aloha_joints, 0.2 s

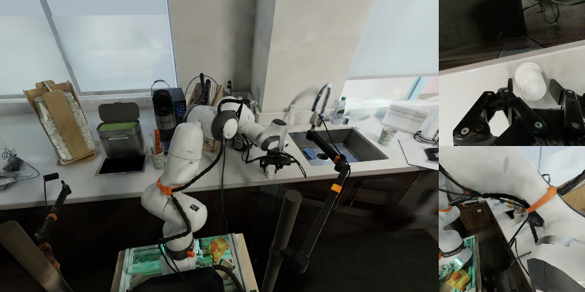R joints -37 28 -19 -109 17 138 -51, 373 -519 32, 6 -2 -100, 26 97 0, 61. Camera -516 -86 915, 79 -12 -59, -15 -99 0
[-0.644, 0.490, -0.331, -1.901, 0.292, 2.406, -0.893, 0.70]

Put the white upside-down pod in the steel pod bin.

[-0.644, 0.490, -0.331, -1.901, 0.294, 2.406, -0.895, 0.24]
